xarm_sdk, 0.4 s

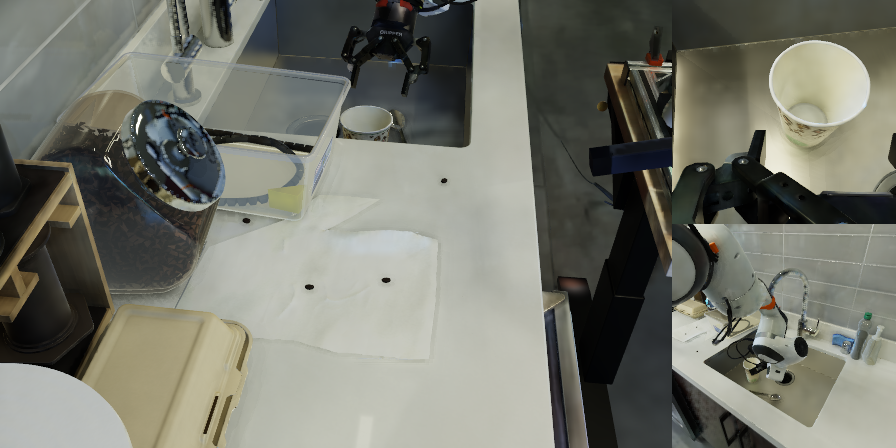R 553 18 128, 15 69 -70, 98 -21 0, 88. Camera 492 1124 767, 9 -76 -64, -99 -11 -1
arm.set_servo_cartesian([553.2, 17.6, 128.4, 180.0, -45.2, 77.7])
arm.set_gripper_position(850)

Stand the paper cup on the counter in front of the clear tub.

arm.set_servo_cartesian([557.0, 35.7, 99.3, 180.1, -45.2, 77.6])
arm.set_gripper_position(847)
